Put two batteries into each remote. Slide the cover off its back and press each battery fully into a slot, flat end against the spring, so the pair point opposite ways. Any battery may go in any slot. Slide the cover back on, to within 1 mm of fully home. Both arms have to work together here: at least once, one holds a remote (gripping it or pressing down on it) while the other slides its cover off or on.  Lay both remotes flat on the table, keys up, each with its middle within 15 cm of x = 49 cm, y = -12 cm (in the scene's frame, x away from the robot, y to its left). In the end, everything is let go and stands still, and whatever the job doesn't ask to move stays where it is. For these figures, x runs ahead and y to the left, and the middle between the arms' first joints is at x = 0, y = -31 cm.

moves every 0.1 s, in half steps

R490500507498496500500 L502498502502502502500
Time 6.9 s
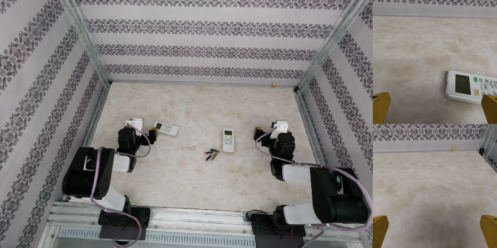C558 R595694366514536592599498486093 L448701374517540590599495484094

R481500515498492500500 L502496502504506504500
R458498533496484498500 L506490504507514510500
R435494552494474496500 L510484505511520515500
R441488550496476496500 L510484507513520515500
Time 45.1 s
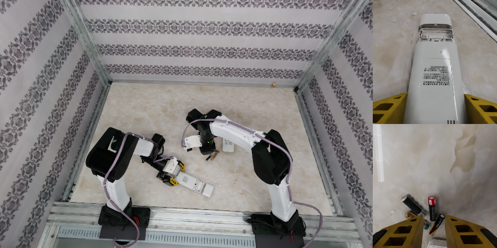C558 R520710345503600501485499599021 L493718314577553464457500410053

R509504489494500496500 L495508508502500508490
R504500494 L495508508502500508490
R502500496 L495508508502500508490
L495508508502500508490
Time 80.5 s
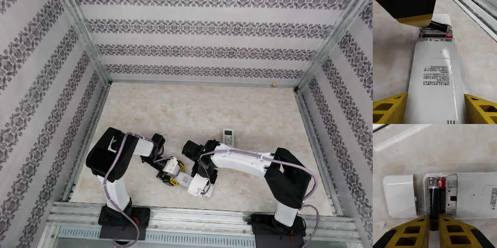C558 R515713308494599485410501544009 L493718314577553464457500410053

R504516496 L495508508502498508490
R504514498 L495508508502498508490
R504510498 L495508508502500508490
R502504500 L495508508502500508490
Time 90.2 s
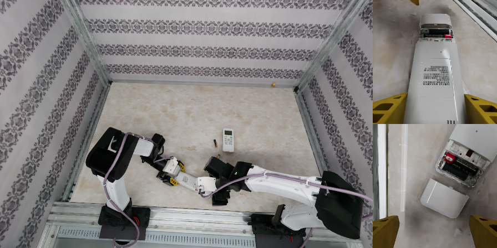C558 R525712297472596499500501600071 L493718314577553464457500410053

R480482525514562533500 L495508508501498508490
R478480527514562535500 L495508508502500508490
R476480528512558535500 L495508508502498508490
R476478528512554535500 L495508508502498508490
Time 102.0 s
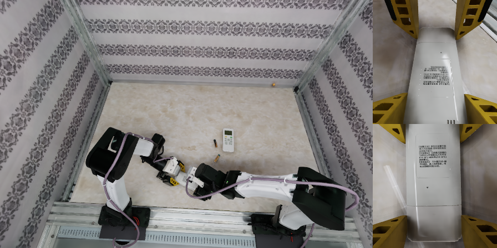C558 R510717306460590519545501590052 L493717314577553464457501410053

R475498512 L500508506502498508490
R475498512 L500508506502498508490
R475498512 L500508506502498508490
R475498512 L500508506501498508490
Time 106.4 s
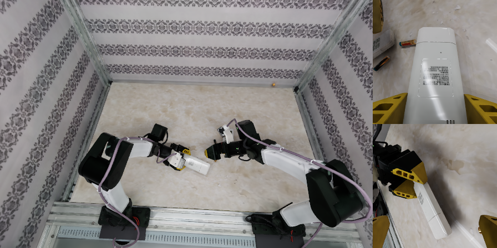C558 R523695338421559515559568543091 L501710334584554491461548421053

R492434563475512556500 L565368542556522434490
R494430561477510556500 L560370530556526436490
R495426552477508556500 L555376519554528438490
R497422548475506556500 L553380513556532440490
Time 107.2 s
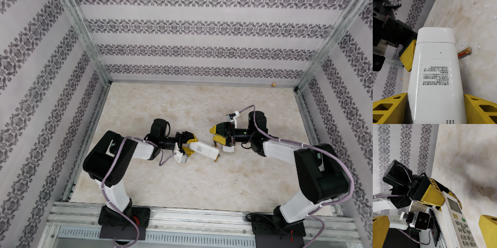C558 R524682351403520515522597513091 L511697345596527505478587456053

R506446466471486542500 L528376472557538452490
R504452464478486533500 L524382466553538457490
R504454468486486527500 L520394463548536463490
R505464478491490519500 L516410463538534470490
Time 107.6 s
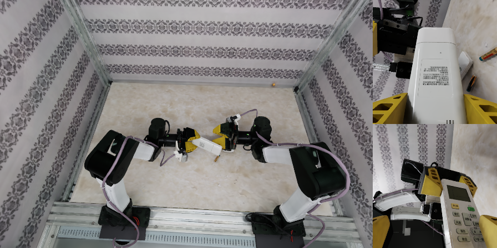C558 R525677347401506509506600501091 L513688346599514504487596476053

R507474484493492514500 L512420461532534474490
R507480486495494510500 L509426459531532476490
R507488486495494508500 L509428459531532476490
R507490486494496506500 L509428459531532478490
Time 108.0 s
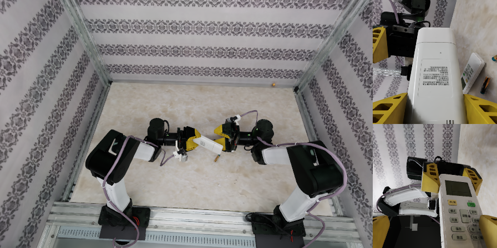C558 R525675344400501506501600499091 L514684346600509503492598485053

R507492492 L507432457529532480490
R508494494 L507434457529530482490
R506496498 L505440460525530482490
R506498500 L506444462521528485490
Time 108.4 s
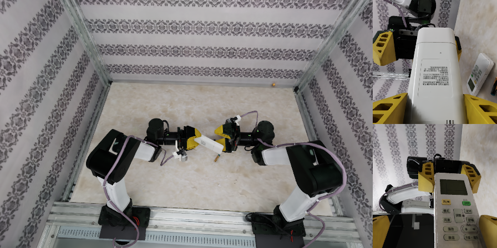C558 R525674343400500505500600498091 L514682345600505501495599491053

R506500500 L506450462517528487490
R506500500 L506452462515526489490
R506502500 L504454462515526489490
L504456462515526491490
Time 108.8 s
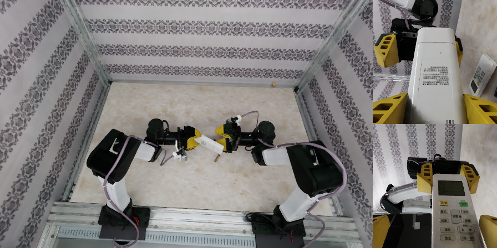C558 R525674343400499505499600498091 L514680344600503499497600492053

L504458466515524491490
L502462472514520493490
L501466478512516493490
L501470486510512495490
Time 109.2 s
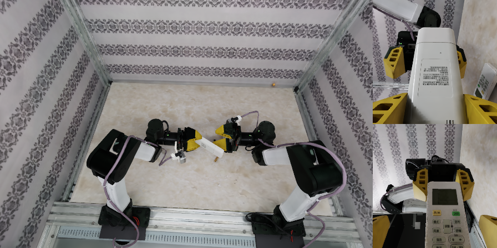C558 R525674343400499505499600497091 L515678341600501491498600495053

L502476494508508496490
L502484500506502498490
L500496502
hold
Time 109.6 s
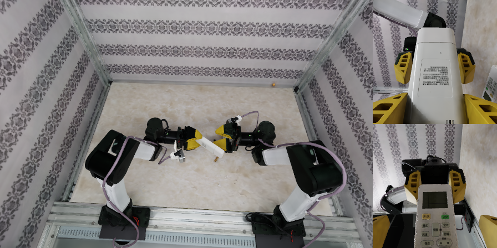C558 R526674343400499505499600497091 L515675340599500488500600499053

L500504504
L500504504
L500506504
L500504504
L500504504
L500504502
L500504502
L500504500
R496500496 L500504500
R494500492 L500504500
R485500483502502500500
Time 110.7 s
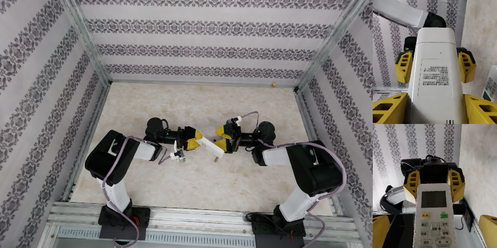C558 R526675343400500505499600496091 L515675340599500488500600499053

R476498473504502502500
R472494472508504501500
R470484474512504503500
R477476483512506503500
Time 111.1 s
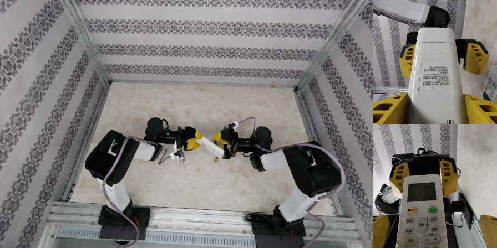C558 R523678338400501504501600492091 L515675340599500489500600499053

R481470487514506503500
R481468489514504503500
R481470487514504503500
R483474489514504503500
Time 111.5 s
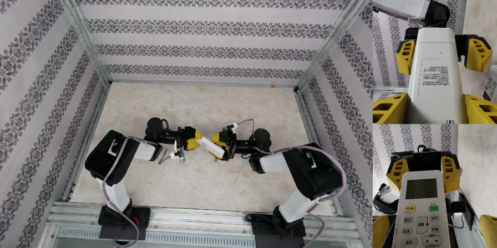C558 R521678336400501505501600493091 L515675340599500489500600499053

R485474489512504503500
R485472491514504503500
R488470493514502505500
R490470495514502505500
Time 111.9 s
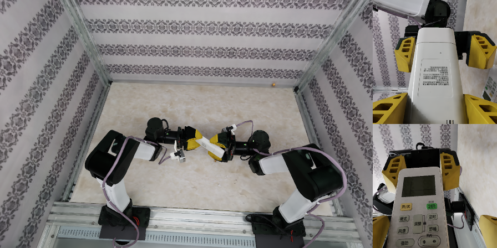C558 R520678335400501506501600493091 L515675340599500489500600499053

R492472497514502503500
R492474497512502503500
R492474497510502503500
R492474497510502503500
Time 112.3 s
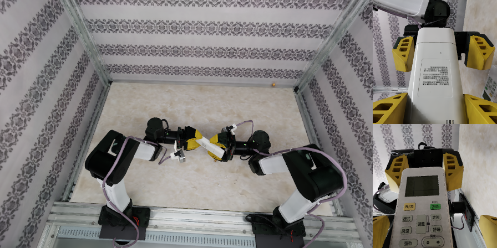C558 R520677335400500506500600495091 L515675340599500489500600499053

R494478496510502503500
R498486500508502501500
R498494500
R500498500
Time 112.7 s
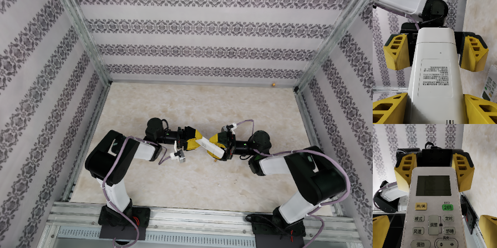C558 R519675335400499507499600499091 L515676340599500489500600499053

hold
hold
hold
R500502500498500500460
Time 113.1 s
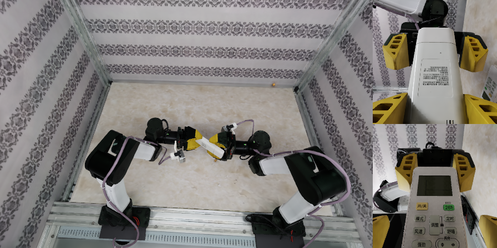C558 R519674335400499507499600500081 L515676340599500489500600499053

R500500500498500500460
R500500500498500500466
R500500500498500500484
R500500500498500500485
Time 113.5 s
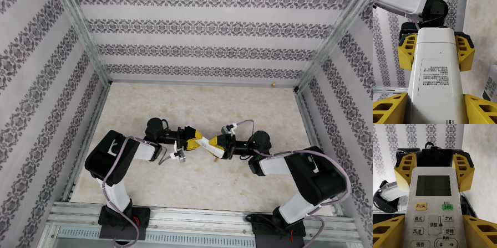C558 R519675335400499507499600500053 L515675340599500489500600499053

R500500500498500500485
hold
L500500502498500500531
L500500500498500500531
L500500502498500500522
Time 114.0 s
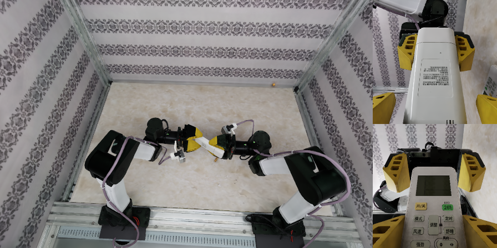C558 R519675335400499507499600499053 L515675340599500489500600499083

hold
hold
hold
R500500502 L494500498
R502500504 L488500497
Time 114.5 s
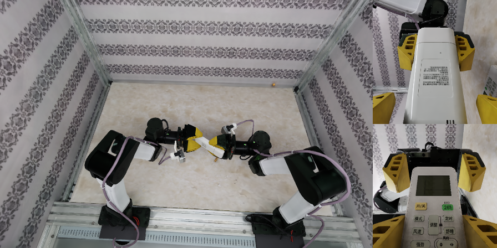C558 R519675335400499507499600499053 L515675340599500489500600499083

R507500510 L473500492
R511500515 L463500484
R512500533504500500490 L451496491496498500500
R511502547506502498490 L447492493494498500500
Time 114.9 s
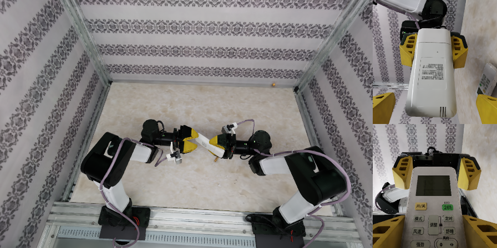C558 R520674336400499508499600500053 L510676340600500493499600496083

R501506574510504495490 L456490503486494501500
R490516589512506493490 L465490510478490501500
R487524579509506491490 L477496511476492504500
R485532581509508489490 L479502517470490504500
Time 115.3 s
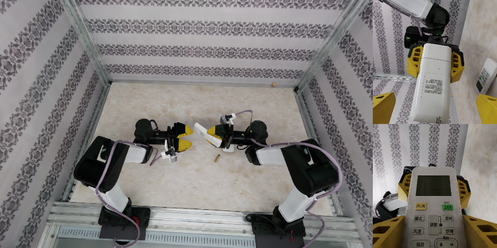C558 R518673347400499510500600507053 L505673341600500498500600490083

R483532587511512487490 L481506523466486506500
R478534602513516487490 L480506529464482506500
R483534581509514487490 L484504527470484504500
R481538581511514485490 L484504531470482504505
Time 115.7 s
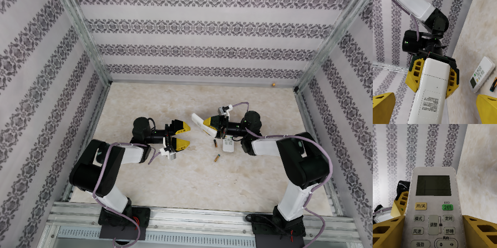C558 R515674359401502516504599515053 L503673344600502504499597478084

R475542584513514483490 L482506533468480504505
R468542596517514483490 L478502537466478504500
R475542574511510485490 L482500531472482504500
R472546570513510481490 L480500533470480502500
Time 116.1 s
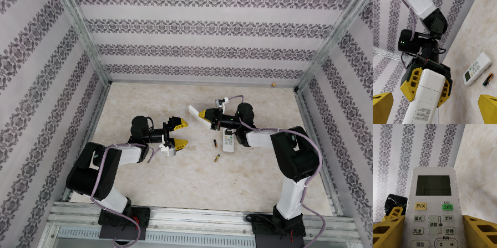C558 R511676371403506522511597523053 L501673347599505512500594465087

R467548574517512477490 L480498537468478502500
R459548583520512475490 L477494542468476502500
R455556585524514470490 L473492544466474500500
R455566583526514466490 L469492548462472500500
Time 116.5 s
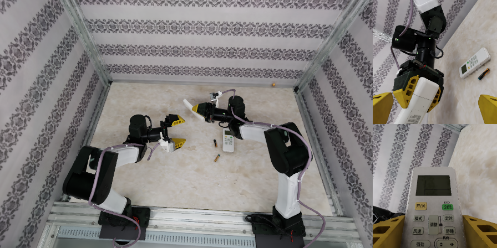C558 R505677380405510528520593532053 L498673350598508520502588453087

R464564566520512469490 L473494542468474500500
R463566556522512465490 L469492542464472500505
R459568553526510460490 L465494542462470498505
R451570545531510454490 L457492545458466499500
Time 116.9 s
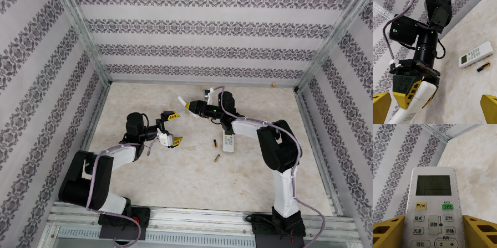C558 R498683390409521537537582543053 L493673356593513533511578438092

R448576535533508450490 L453494545456462497500
R453578515533506448490 L450494541454462497500
R458576507533506446490 L450496539454462495500
R464568496533504446490 L448498537454460495500
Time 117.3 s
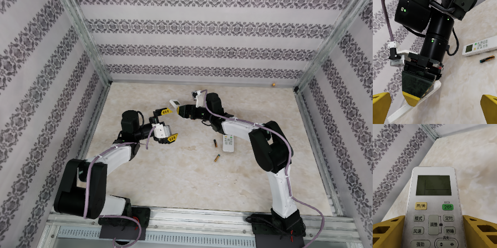C558 R489690390417534543554564554053 L486673361586521546524563426092

R463562490533502446490 L446500531453460493500
R465556482533500446490 L444498528455458493500
R466550474535498444490 L442498526457458493500
R470546466535496444490 L441496522459458493500
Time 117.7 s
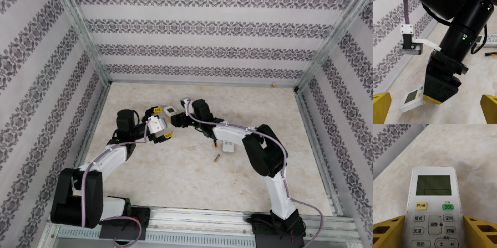C558 R482697384426547548567540563053 L479675364576531557541545421092

R471544460535496446490 L439496520459458491500
R479544459533496448490 L439496514459458491500
R485546459529496452490 L439496512461456490500
R496548470523498458490 L438496506463456490500
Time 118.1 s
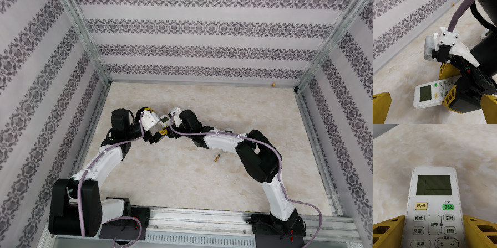C558 R476703375436556553570514570053 L470676365565541565559527424092

R501546482518498467490 L436496502463456490500
R508546496513500477490 L436496498465454488500
R510554503507500486490 L436494496465454488500
R510560503503500490490 L439496492469456490500
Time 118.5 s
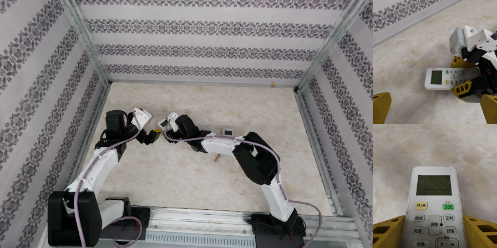C558 R477707373441559556571504571053 L461678364551550569576512436092

R504560506504500494490 L445496493473460492500
R500554506 L458494495480470493500
R499550508 L466496498486476495500
R497544508 L472496502490480495500
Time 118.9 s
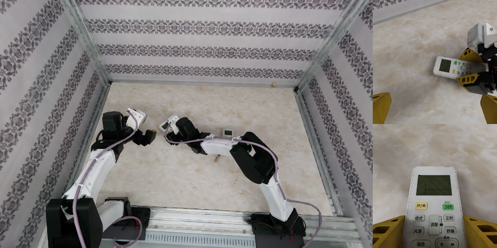C558 R478711372442560556571503570053 L455680361542558570585502447092

R495540508 L476494504494484496500
R496538506 L482490505498490498500
R496538504 L488492505500494498500
R498538504 L490496507
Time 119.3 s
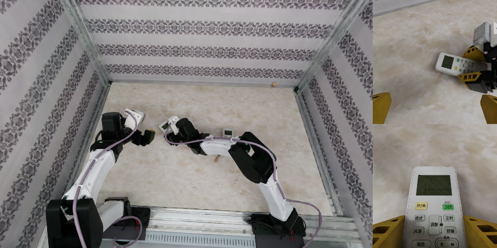C558 R477713373442559556571502570053 L453681361539560570587499451092

R496540504 L492500506
R498540504 L492502506
R498540504 L494506506
R498536504 L494504506
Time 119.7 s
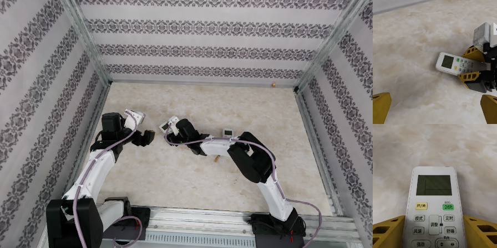C558 R477714373442559556571502570053 L453682361539561569588499452092

R496534504 L495500508
R498532504 L495496510506498500500
R498532504 L495494512506498500500
R498532504 L495496512506498500500
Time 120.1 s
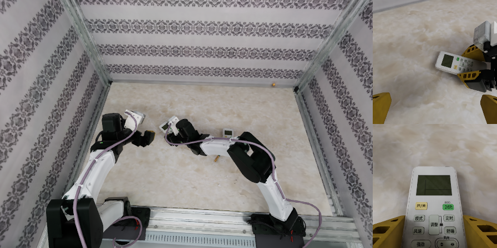C558 R477714373442559556571502570053 L453682361539561569588499452092

R498532504 L495494510506498500500
R498528502 L497498508
R498514502 L498500504
R498502502
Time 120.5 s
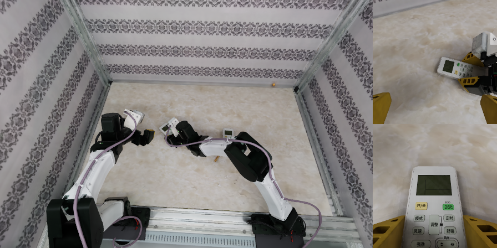C558 R477718373442559557571501571053 L452681362538559571588500453092

hold
hold
hold
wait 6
R500502500498500500523
